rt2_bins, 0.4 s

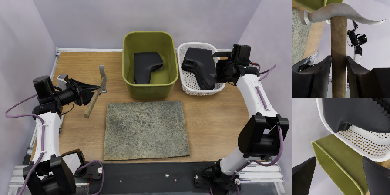R 473 -276 226, 74 0 -67, -67 -9 -74, 85. L 269 240 258, 69 -68 -26, 34 -1 94, 28. Camera -169 18 940, 52 2 -85, 7 -100 2

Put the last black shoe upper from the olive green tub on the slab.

0 128 154 148 91 126 175 1 128 128 128 128 128 128 255
